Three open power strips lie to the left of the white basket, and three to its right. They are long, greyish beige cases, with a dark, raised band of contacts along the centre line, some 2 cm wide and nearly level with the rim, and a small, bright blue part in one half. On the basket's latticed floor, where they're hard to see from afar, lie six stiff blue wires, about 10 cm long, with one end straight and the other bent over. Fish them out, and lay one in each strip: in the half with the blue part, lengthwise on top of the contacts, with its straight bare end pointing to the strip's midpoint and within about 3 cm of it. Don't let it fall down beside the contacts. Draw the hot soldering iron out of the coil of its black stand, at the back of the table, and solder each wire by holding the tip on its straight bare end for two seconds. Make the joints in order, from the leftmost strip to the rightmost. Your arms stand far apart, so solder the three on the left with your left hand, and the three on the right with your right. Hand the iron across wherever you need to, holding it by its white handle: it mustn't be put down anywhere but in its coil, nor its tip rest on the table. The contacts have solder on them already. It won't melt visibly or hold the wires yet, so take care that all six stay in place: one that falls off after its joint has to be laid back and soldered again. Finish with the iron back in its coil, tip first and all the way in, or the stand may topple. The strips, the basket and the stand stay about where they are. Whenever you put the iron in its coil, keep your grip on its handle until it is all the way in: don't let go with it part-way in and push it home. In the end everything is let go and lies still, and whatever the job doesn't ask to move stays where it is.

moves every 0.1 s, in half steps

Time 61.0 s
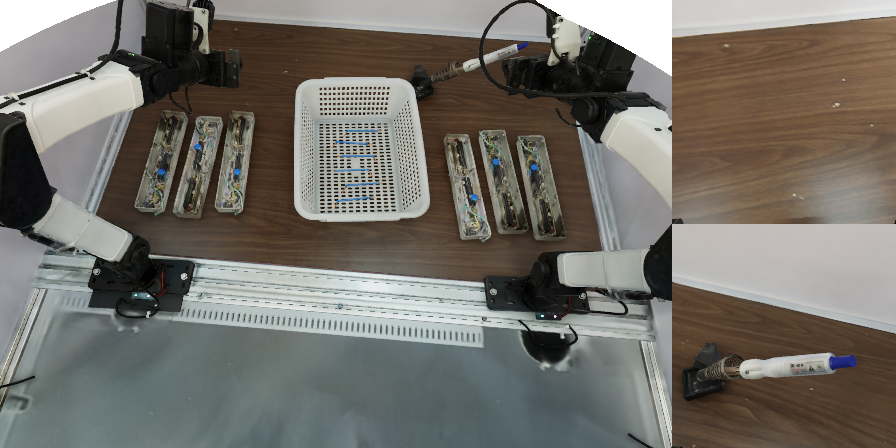C566 R595642399486549586598495519090 L441655408517560578597502477089

R503498483490504500493 L492492481492498501492
R506496466482506499493 L483486462482494503492
R511492447469510499483 L473474440472492503480
R515472436467514498488 L466448425468488504485
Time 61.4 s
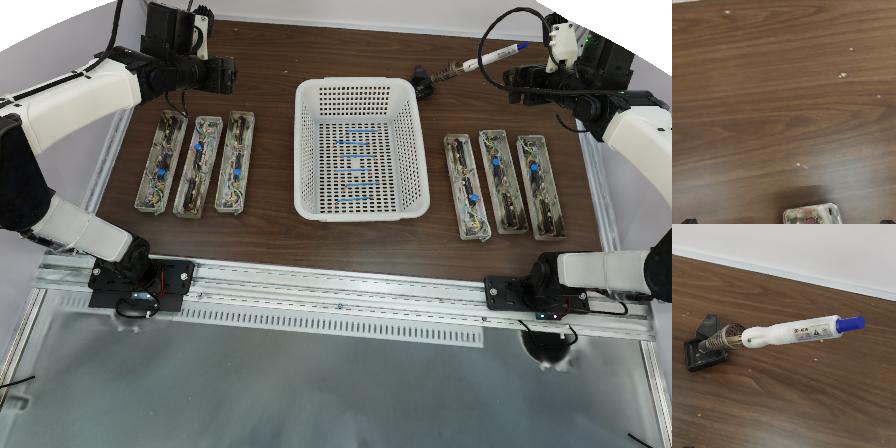C566 R595646396486558581598497519079 L439658403515568572598502478077

R514458445473514499492 L468440435476488502491
R515464436469516498488 L466446423470488503486
R513480428463516499488 L458464416465486506486
R512486435465514498492 L461472422465486506490
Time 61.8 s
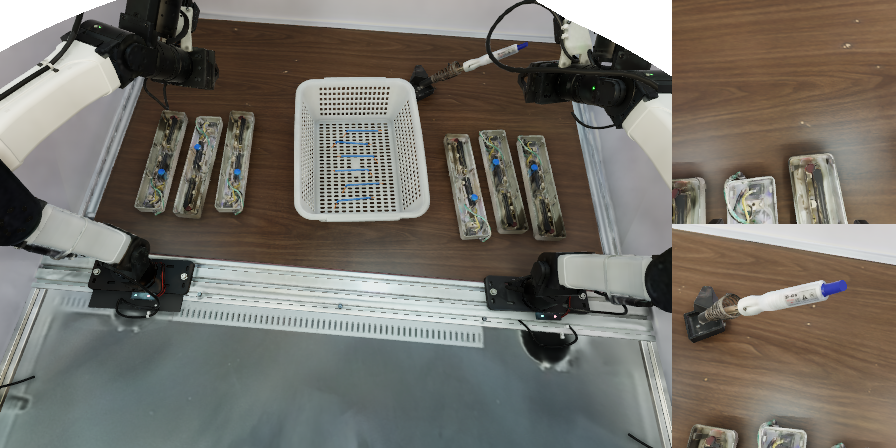C566 R597642388491569572599499513061 L435650395511577563598500482055

R514482430465516498488 L460466416465486506485
R515482424463516497488 L457462410463486507486
R514480432467514498492 L461464420469486506491
R513482428465514498488 L463464419469488506489
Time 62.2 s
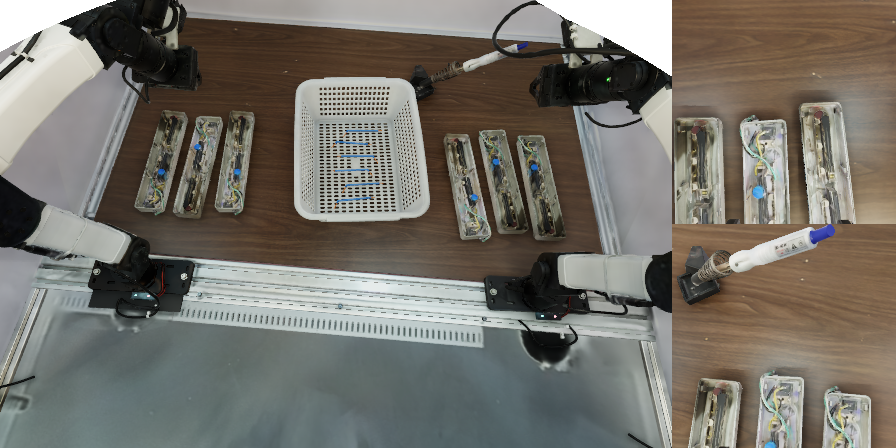C566 R599640379495581559600500507047 L431645384505587549599501488039

R513490428463514497488 L465472421469488506489
R514490432463516497492 L468472427472490505492
R513492439465514496490 L475476442478492502494
R512494445469512496490 L479486453482492501495
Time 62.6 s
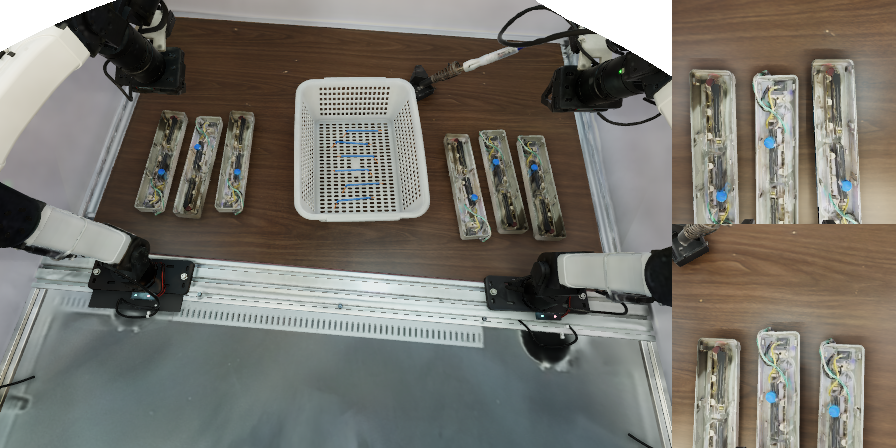C566 R600640371498589546600501502032 L427642375501592538600502491026

R509494450473510497493 L483486464486494501500
R509492458479510496500 L485484474490494500500
R508490464483510497500 L488484480492494499500
R507490474487508496500 L489486486494494501500
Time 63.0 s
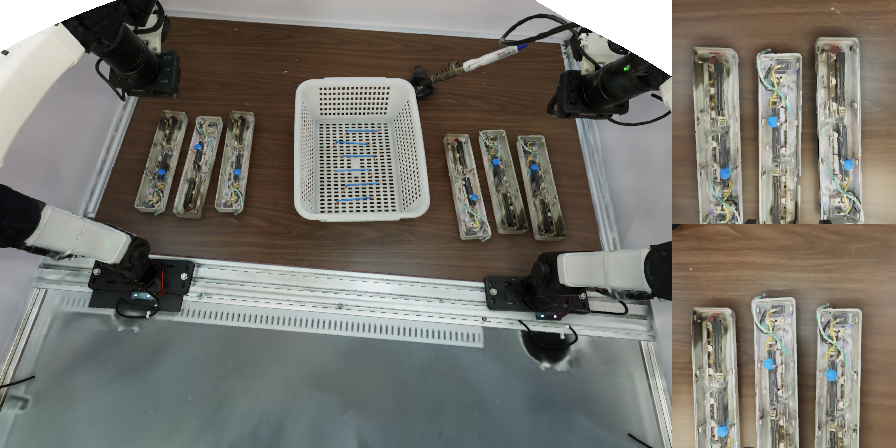C566 R601640366500593537600501499028 L426641372501594534600502492025

R506488479489506496500 L490490490496494501500
R506488479489506496500 L493492493
R508486476489506496500 L493492497
R507486480491506496500 L493492497
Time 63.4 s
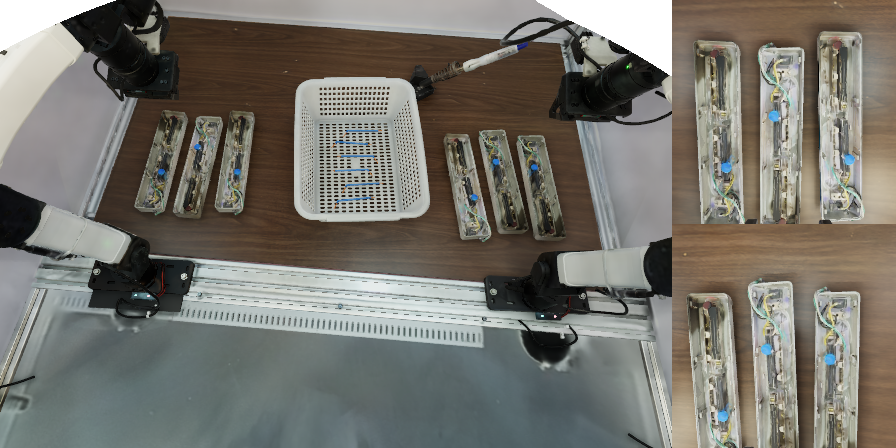C566 R601640364501595532600500497028 L426640371500595533600503492025

R505488485493504497500 L494492499
R506488491495504497500 L494492499
R505488493 L496494501
R505488495
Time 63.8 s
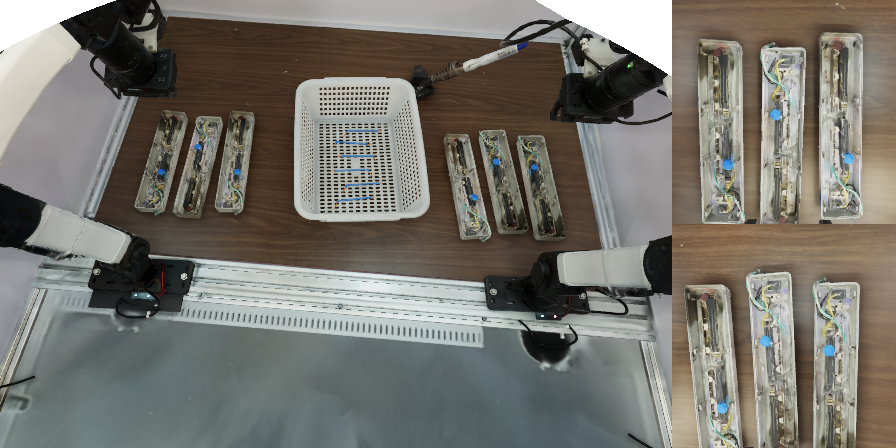C566 R602640363501596530600500497028 L425639371500595533600502494025

R506488497
R504490497
R504494497
hold
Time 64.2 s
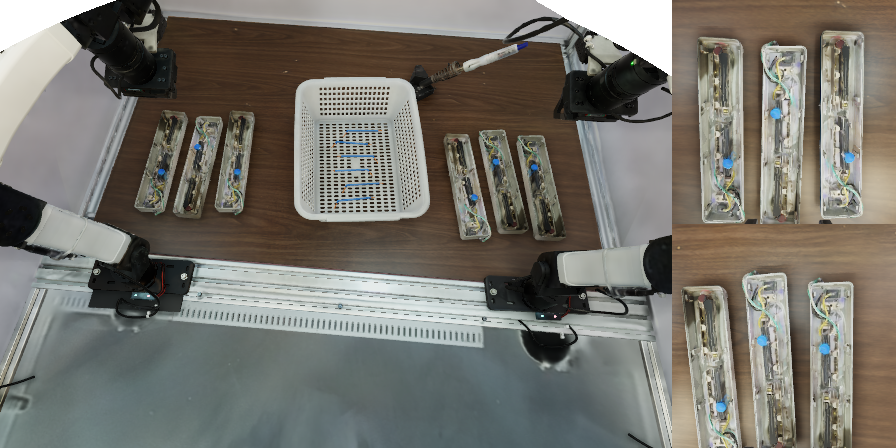C566 R602639362502595530600499495028 L425639371500595532600502494025

hold
hold
hold
hold
R478500504502488500500
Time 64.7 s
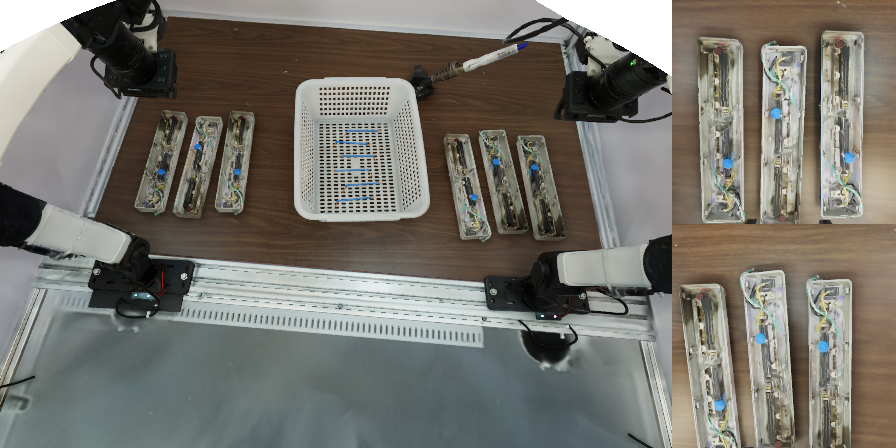C566 R602639362503596529600499495028 L425639371500595532600502494025

R460502505502478500500
R436504508502464500500
R425506510502456500500
R419506511502450498500
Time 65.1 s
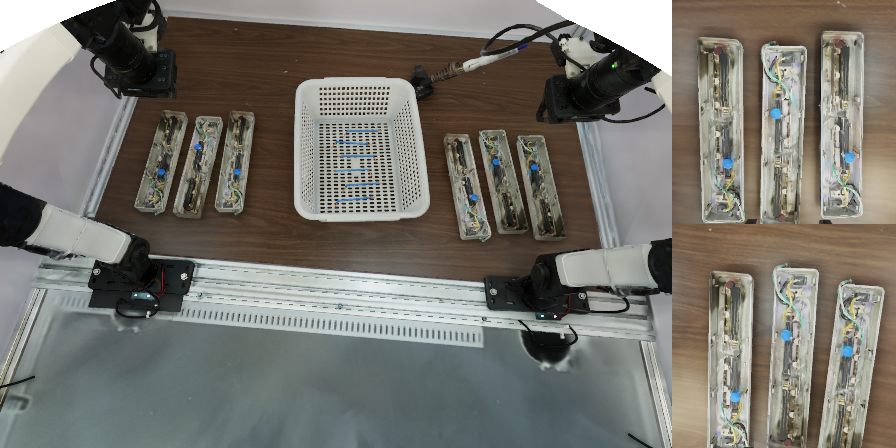C566 R593640362499596528599498511028 L425639371500595532600502494025

R413504514504446499500
R411502516504444501500
R410500518506444501500
R408500519507444503500
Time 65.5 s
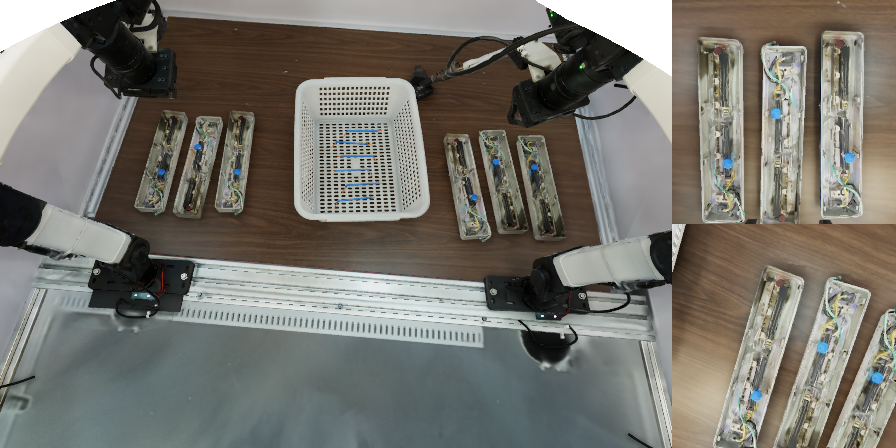C566 R582641363496596527595495532028 L425639371500595532600502494025

R406502517505442503500
R405502515505442505500
R405500513505442505500
R403500512503442506500
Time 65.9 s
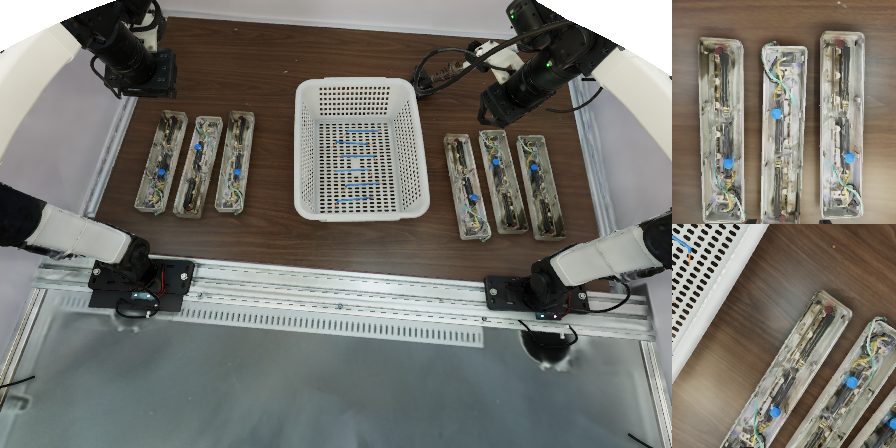C566 R566642364490596524581494558028 L425639371500595532600503494025

R401500512503440506500
R401502512503440506500
R402504510503440506500
R402502508503440506500
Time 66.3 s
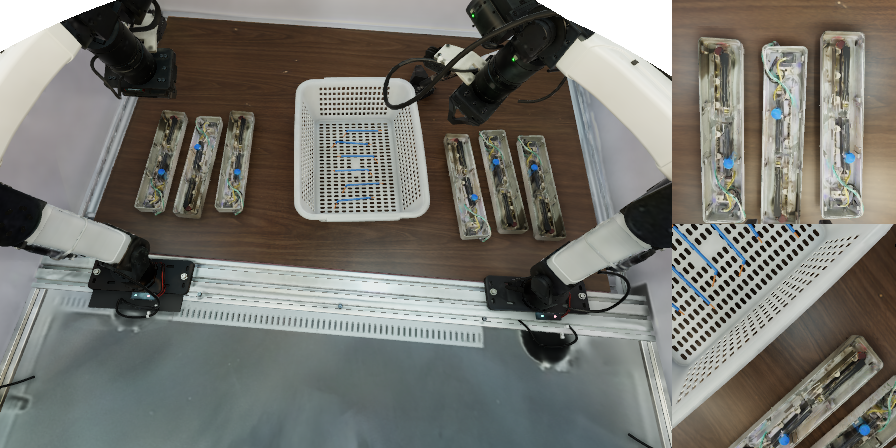C566 R552643365485597521563493577028 L425639371499595532600503494025

R402500508501440508500
R401500506501440508500
R403502503499438506500
R408504498499440504500
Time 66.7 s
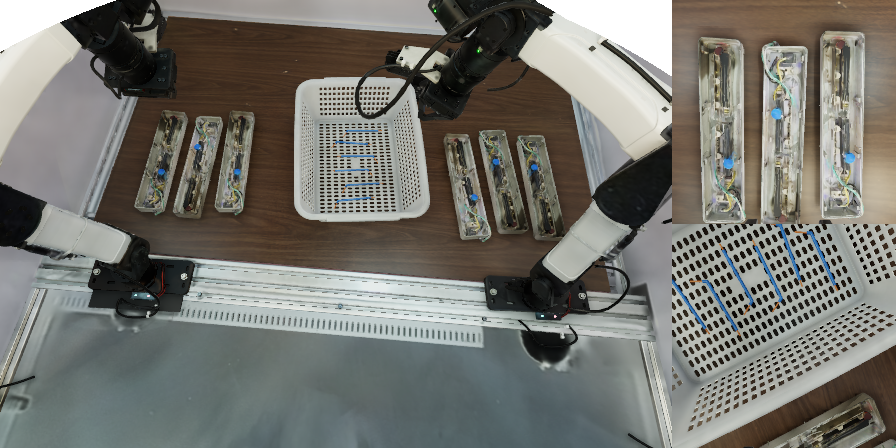C566 R538643368479596518541492591028 L425639371499595532600503494025

R415504493497444505500
R437506489496454503500
R451504487494460503500
R459502485494464503500
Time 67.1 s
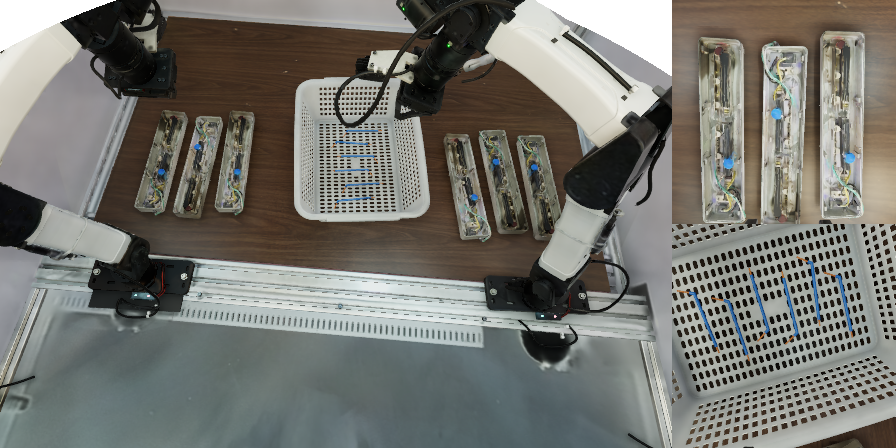C566 R528644368477596514523491597028 L425639371499595532600503494025

R463500486494468503500
R467502486494470503500
R473504485492474503500
R475504484492478503500
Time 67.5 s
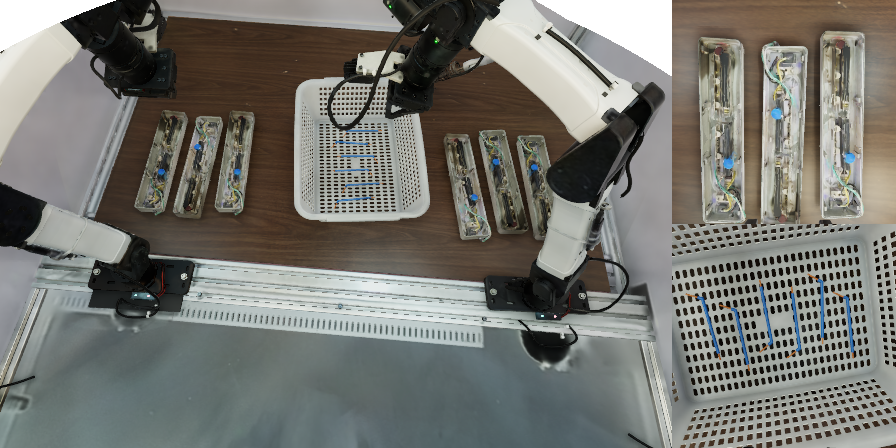C566 R523644368476596512513491599028 L425639371499595532600503494025

R475502486492480503500
R475502484492480503500
R475502484492480503500
R483504485492484503500
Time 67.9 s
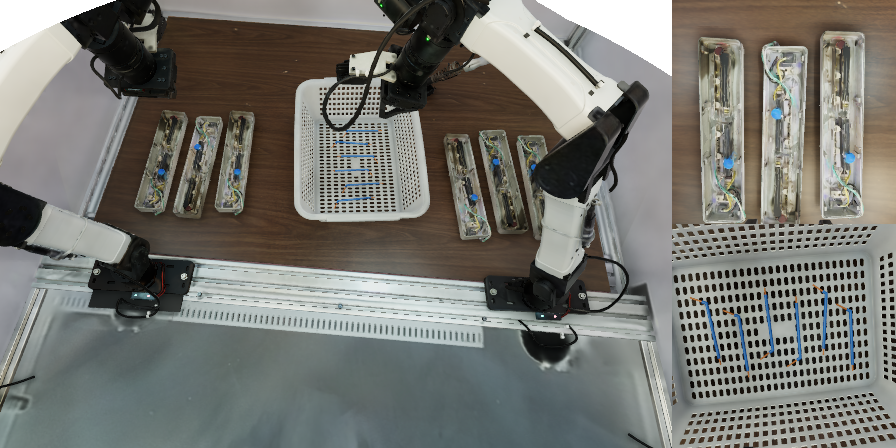C566 R520644368476596510507491599028 L425639371499595532600503494025

R489504484492486503500
R493502483492490503500
R493502485493490505500
R493500485493492505500
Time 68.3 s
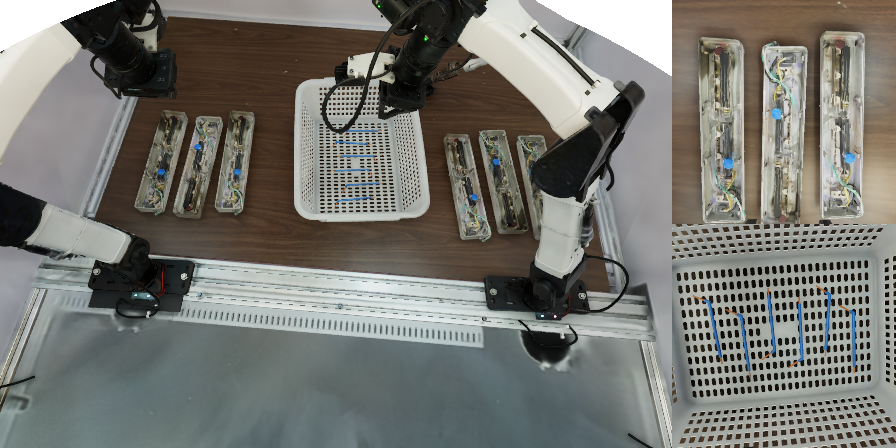C566 R520645368476597509505492600028 L425639371499595532600503494025

R494500487495492505500
R494502489494494503500
R496502491496494503500
R499502494
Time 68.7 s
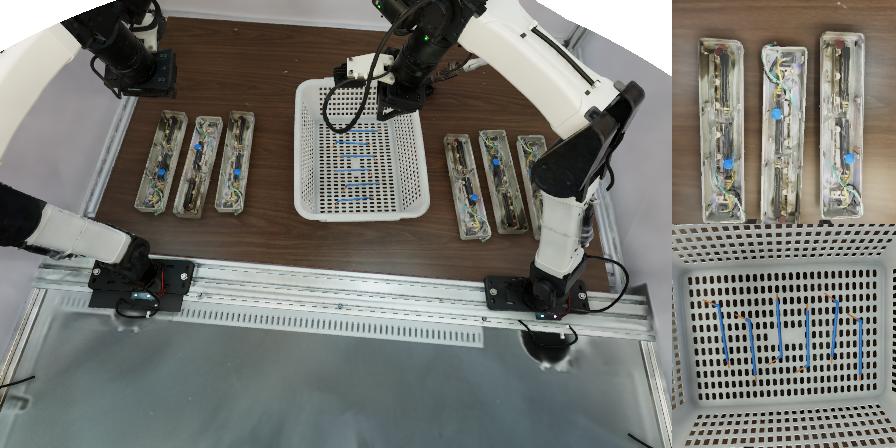C566 R519644367474596507502494600028 L425639371500595532600503494025

R501502496
hold
R504504499
R504504499
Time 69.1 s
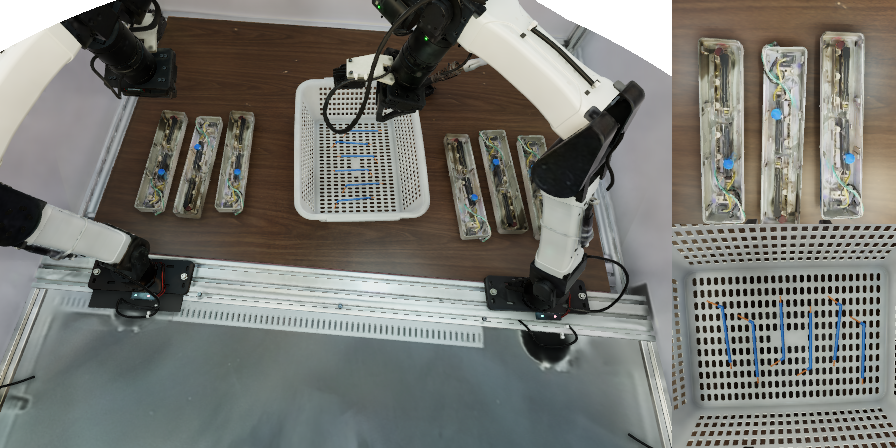C566 R519645366473596506501494600028 L425639371500595532600503494025

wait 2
R500496502
R500496502
R500494502
R500494502
R500494502
R500496502
R500496502
R500496502
R500496502
R500496502
R500496502
R500496502
R499518514500504498500
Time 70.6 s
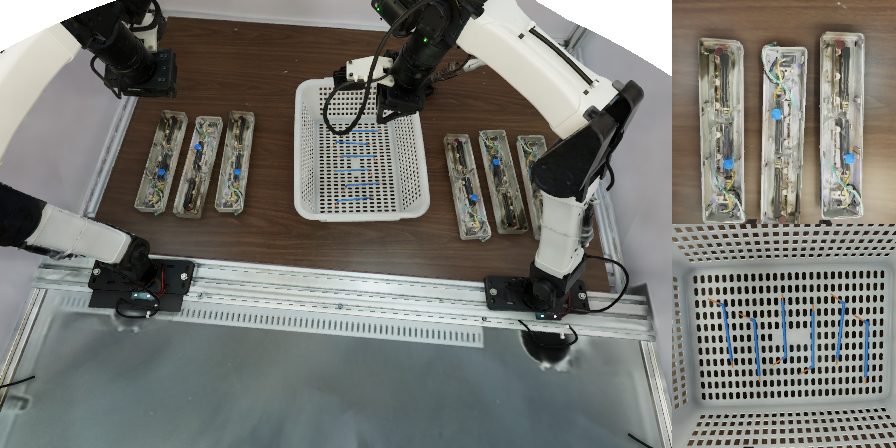C566 R519645366474596505501495600028 L425639371500595532600503494025

R497540527
R495566542497506494500
R493586552496508491500
R493596560496508489500
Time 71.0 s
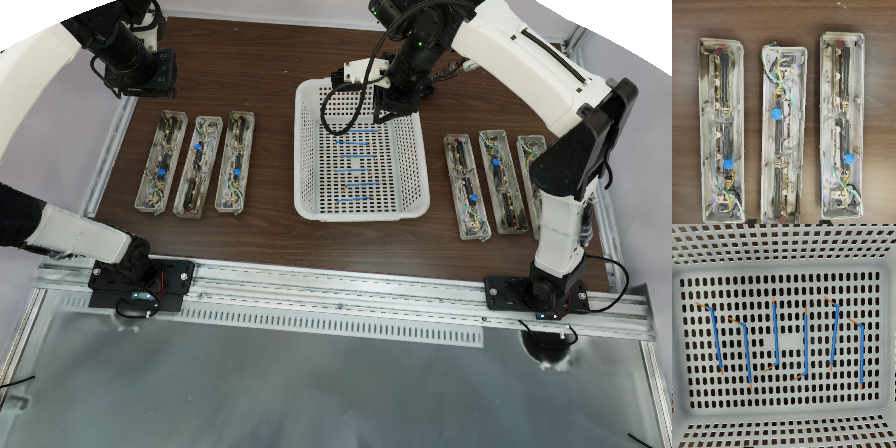C566 R518650370474596506502494600028 L425639371500595532600503494025

R491612565494510487500
R493618564492510487500
R495612560494508487500
R500586545494508489500
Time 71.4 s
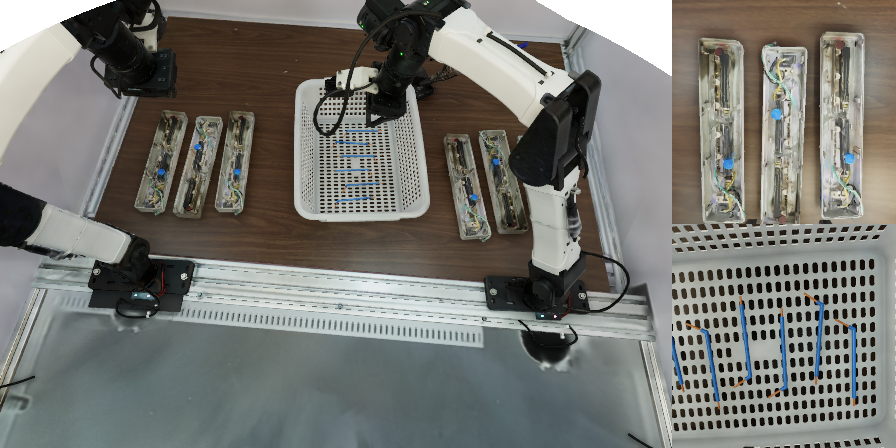C566 R516663377478597504505497600028 L425639371500595532600503494025

R499574539496506491500
R498562535497506492500
R499560537497506494500
R501560536497506492500
